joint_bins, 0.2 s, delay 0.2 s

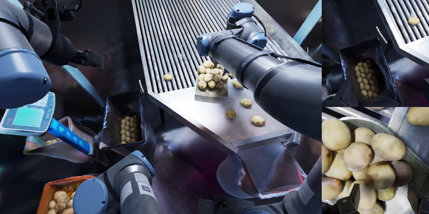R joints -72 -119 -85 -67 90 64, 669 -178 127, -1 -1 -100, -73 -68 1, 62. L joints -45 -53 -111 -85 70 41, 370 306 418, 46 -2 -89, -1 -100 2, 87. Camera 67 -1 755, 47 14 -87, 16 -98 -7

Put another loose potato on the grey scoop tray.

121 135 116 132 128 138 178 128 128 128 128 128 128 255
